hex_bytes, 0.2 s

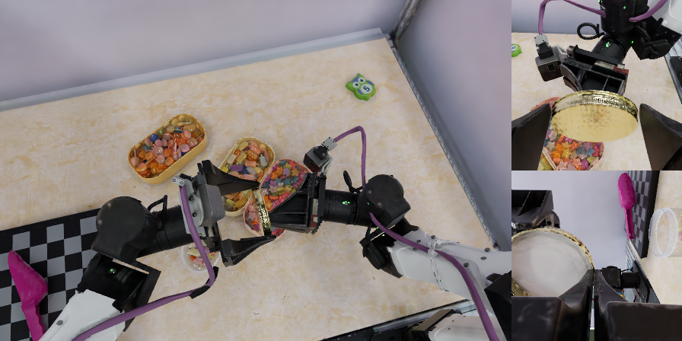R 31 567 140, -99 3 15, 3 100 -3, 1. L 11 505 135, 96 1 28, 28 -2 -96, 85. Camera 740, 1 93 37, 100 -1 0

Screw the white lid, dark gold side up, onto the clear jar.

800808802800800800FFF7EA7FF81480D8017F3003
